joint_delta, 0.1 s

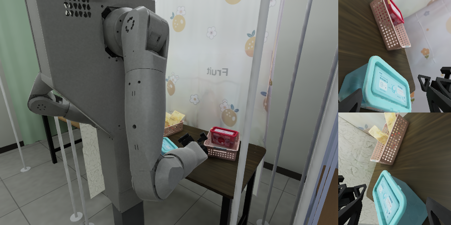R joints 21 -24 19 99 -53 -28 27, 374 -40 160, 45 85 -28, 36 -46 -82, 79. L joints -41 26 -1 -104 67 14 29, 318 222 161, 77 -59 -23, -13 -51 85, 78. Torso joints -116. Base. Head 0 62. Camera -376 -756 723, 62 71 -34, 76 -66 0

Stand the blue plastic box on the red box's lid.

R546493506525515517526499 L501491508500490504499501 B500500501
